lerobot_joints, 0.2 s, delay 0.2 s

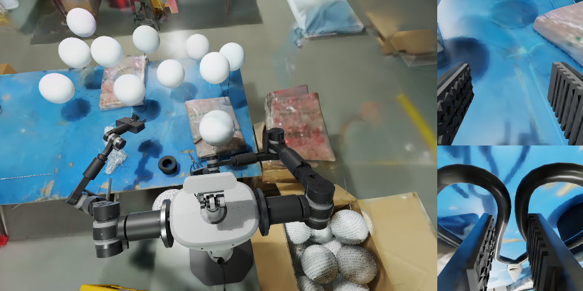R joints -32 97 0 -90 29 77 -97, 386 79 88, 44 34 -83, -32 92 21, 20. L joints -116 -52 126 -105 -35 47 -13, 710 403 242, 74 -40 -55, -47 -88 0, 45. Camera -194 -15 1419, 49 -3 -87, -11 -99 -2
{"right_j1.pos": -32.3, "right_j2.pos": 97.1, "right_j3.pos": 0.4, "right_j4.pos": -90.5, "right_j5.pos": 28.6, "right_j6.pos": 76.9, "right_j7.pos": -97.0, "right_grip.pos": 24, "left_j1.pos": -115.9, "left_j2.pos": -51.7, "left_j3.pos": 125.6, "left_j4.pos": -105.0, "left_j5.pos": -35.2, "left_j6.pos": 46.6, "left_j7.pos": -13.2, "left_grip.pos": 57}

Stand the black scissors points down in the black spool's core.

{"right_j1.pos": -40.6, "right_j2.pos": 95.0, "right_j3.pos": 8.4, "right_j4.pos": -96.5, "right_j5.pos": 17.3, "right_j6.pos": 75.6, "right_j7.pos": -74.9, "right_grip.pos": 0, "left_j1.pos": -115.9, "left_j2.pos": -51.7, "left_j3.pos": 125.6, "left_j4.pos": -105.0, "left_j5.pos": -35.2, "left_j6.pos": 46.6, "left_j7.pos": -13.2, "left_grip.pos": 56}
